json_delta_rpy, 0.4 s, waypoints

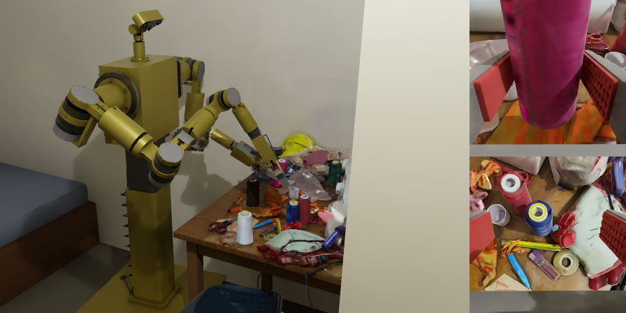R 596 -98 206, 47 22 -85, 42 -91 0, 83. L 506 153 121, 89 1 -46, 1 -100 1, 53. Camera 990 -1676 884, -32 88 -34, 94 34 0

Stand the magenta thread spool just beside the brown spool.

{"right": {"position": {"x": 0.5, "y": -2.6, "z": -3.3}, "rotation": {"roll": -0.1, "pitch": 0.1, "yaw": 0.1}}, "left": {"position": {"x": -37.2, "y": 6.1, "z": -7.0}, "rotation": {"roll": -0.2, "pitch": -6.0, "yaw": -1.1}, "grip": 0.55}}
